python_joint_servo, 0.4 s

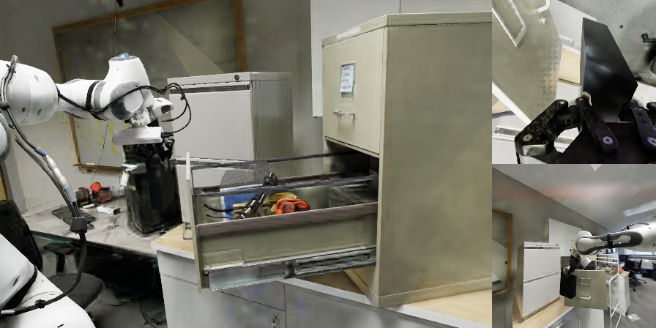R joints -6 -26 24 -120 15 119 -13, 484 215 406, 36 18 -92, -44 90 1, 37. Camera -198 -579 634, 80 55 -23, 55 -83 -6
arm.servo_j([-0.102, -0.446, 0.413, -2.092, 0.254, 2.083, -0.228])
arm.gripper.move(0.037)

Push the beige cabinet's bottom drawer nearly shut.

arm.servo_j([-0.078, -0.482, 0.413, -2.285, 0.277, 2.248, -0.256])
arm.gripper.move(0.000)
